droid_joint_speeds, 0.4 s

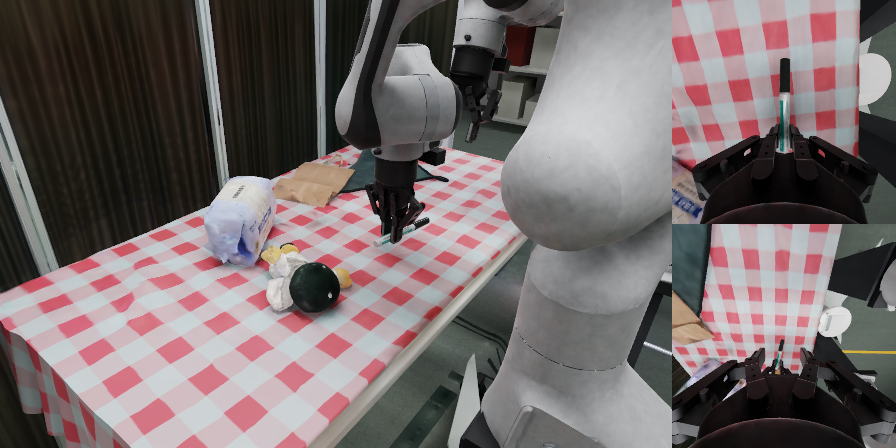R joints 13 -26 -4 -161 23 134 37, 344 -143 211, -2 32 -95, -100 -2 2, 55. L joints -12 8 -16 -153 8 161 19, 360 43 61, 1 0 -100, -98 17 -1, 15. Camera -57 703 493, 57 -67 -47, -77 -64 0

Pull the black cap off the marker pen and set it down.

[0.55, 0.67, -0.20, 0.10, 1.27, 0.44, -0.91, 0.47, 0.01, -0.34, -0.06, 0.00, -0.30, -0.33, -0.20, 1.00]
